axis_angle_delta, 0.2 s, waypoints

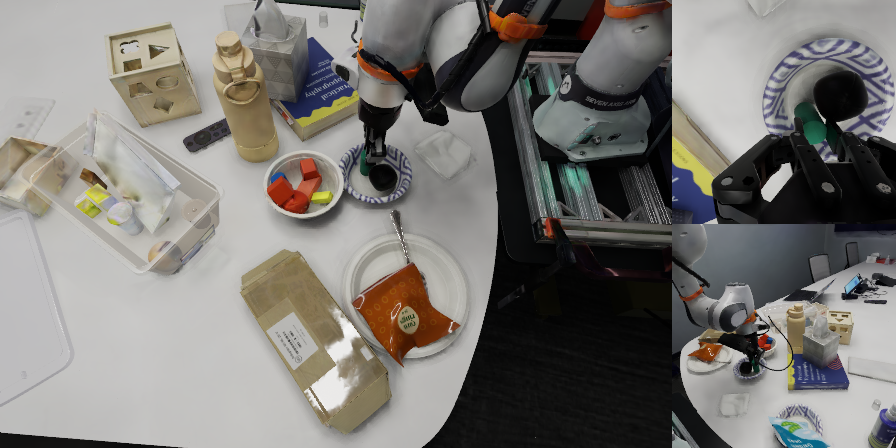R 409 112 64, 4 0 -100, -12 99 -1, 29. Camera 440 581 666, 4 -45 -89, -100 -8 0

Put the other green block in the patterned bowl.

position: 0.1 -0.1 -0.1; rotation: 0.59 -0.41 0.69 0.8; gripper: 4.3
